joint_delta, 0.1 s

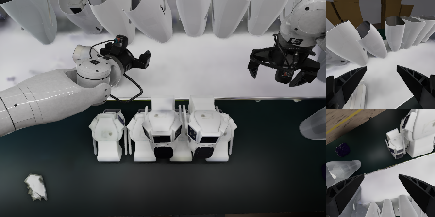R joints 38 -50 -53 -82 19 -45 76, 450 -303 284, -10 -12 -99, 33 93 -14, 90. L joints 5 -49 21 -92 -103 5 28, 604 91 181, 76 -30 -58, -36 -93 3, 89. Camera 156 -1 851, 34 0 -94, 0 -100 0

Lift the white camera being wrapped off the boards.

R500500500500500500500499 L522386504627378426629501
